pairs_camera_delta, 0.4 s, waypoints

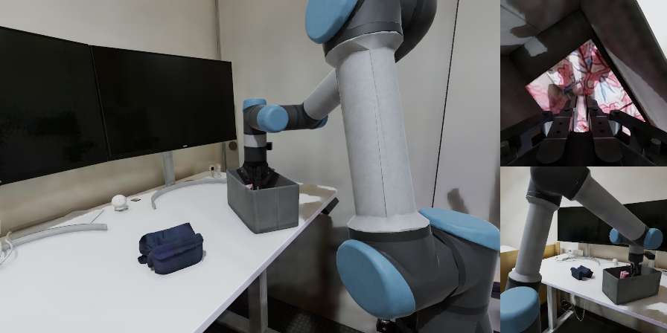R 20 82 948, 2 97 23, 98 3 -22, 10. Camera 366, -3 -97 -22

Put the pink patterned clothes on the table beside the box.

position x=-3 y=-148 z=-35 rotation rx=-0.8 ry=+0.0 rz=-0.1 grip=-10
